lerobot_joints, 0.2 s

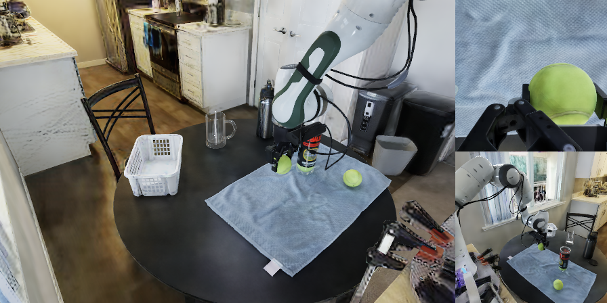R joints -1 54 0 -104 0 157 -1, 606 -11 147, -3 -1 -100, -2 100 -1, 65. Camera 63 635 744, 67 -51 -55, -60 -80 1
{"j1.pos": -1.0, "j2.pos": 53.9, "j3.pos": 0.3, "j4.pos": -104.1, "j5.pos": 0.2, "j6.pos": 156.6, "j7.pos": -0.8, "grip.pos": 74}

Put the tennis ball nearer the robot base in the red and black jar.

{"j1.pos": -4.9, "j2.pos": 45.7, "j3.pos": -0.3, "j4.pos": -106.6, "j5.pos": 1.5, "j6.pos": 149.7, "j7.pos": -1.8, "grip.pos": 28}
